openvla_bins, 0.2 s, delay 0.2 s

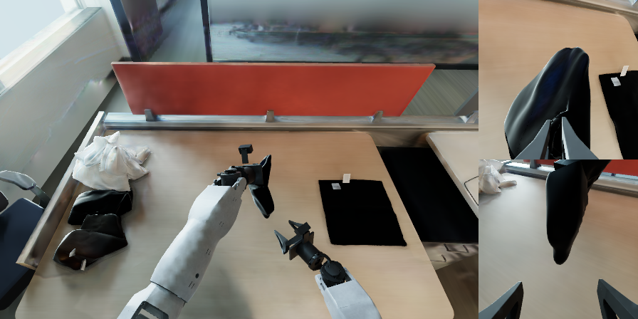R 158 243 834, -53 -46 71, 84 -41 36, 63. L 70 43 885, 45 -12 88, 89 -6 -46, 10. Base. Camera 974, 1 -62 -78

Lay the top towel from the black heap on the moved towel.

128 128 128 128 128 128 179 126 128 129 128 127 128 0 128 128 128
